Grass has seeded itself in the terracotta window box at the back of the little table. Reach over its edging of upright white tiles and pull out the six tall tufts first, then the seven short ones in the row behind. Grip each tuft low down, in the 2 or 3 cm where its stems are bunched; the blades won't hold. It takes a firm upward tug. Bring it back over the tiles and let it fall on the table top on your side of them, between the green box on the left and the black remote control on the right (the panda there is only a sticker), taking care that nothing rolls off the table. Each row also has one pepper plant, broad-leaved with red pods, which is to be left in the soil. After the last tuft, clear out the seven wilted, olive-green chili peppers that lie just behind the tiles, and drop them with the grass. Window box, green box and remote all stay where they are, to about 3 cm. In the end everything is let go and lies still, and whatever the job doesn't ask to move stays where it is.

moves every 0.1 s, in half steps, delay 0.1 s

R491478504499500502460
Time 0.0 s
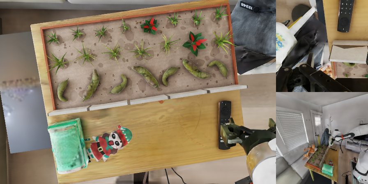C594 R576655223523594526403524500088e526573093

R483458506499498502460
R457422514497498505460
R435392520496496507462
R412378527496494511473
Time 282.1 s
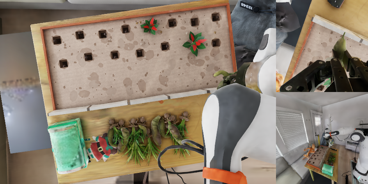C594 R565661249500600499415499448013e532581135

R462504403504518500490
R462504406507520500490
R458504401508522498490
R465502417508516498490
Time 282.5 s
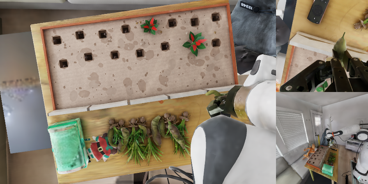C594 R559662234499600496409497459013e530576122

R462514418511516497490
R461526417511516497490
R459540411509520496490
R466534427508514498490
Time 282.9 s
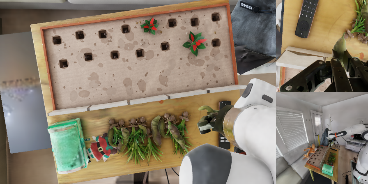C594 R554664224499600496405498468013e528574112

R471546439511514497490
R477556452511512497490
R480562458511512497490
R483560462508512498490
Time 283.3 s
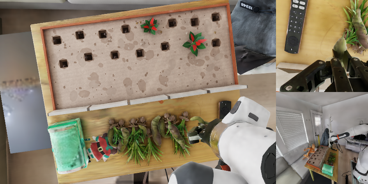C594 R551671216499600496403498476013e527573105

R485544470508508498490
R490534478508506498490
R493528484509504496490
R495524488509504496490
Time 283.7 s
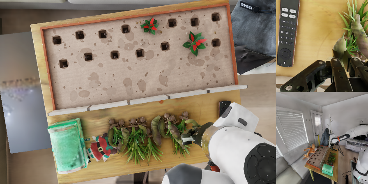C594 R549679213499600496402498481013e527573104

R494522490508504498490
R496520491508502498490
R497520494508502498490
R497520494508502498490
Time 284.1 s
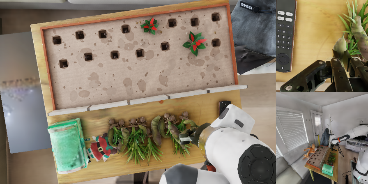C594 R549682212499600496402498482013e527573104

R498520496508502498490
R498514496508502498490
R499510497508500498490
R498506499508500498490
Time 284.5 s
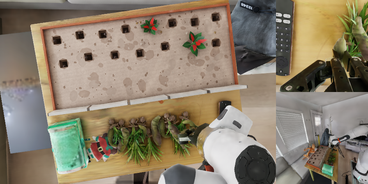C594 R548684211499600497401499484013e527573104

R498506499508500498490
R499504497508500498490
R499504497505500499490
R499502495
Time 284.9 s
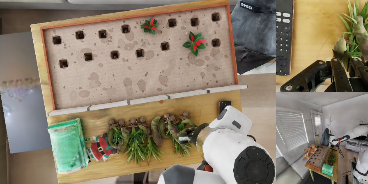C594 R548684212499600498401499484013e527573104

R499498495
R500496496
R500494496
R502496497
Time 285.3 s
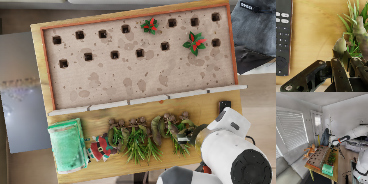C594 R548685211500600499401500484013e526573103

hold
hold
hold
hold
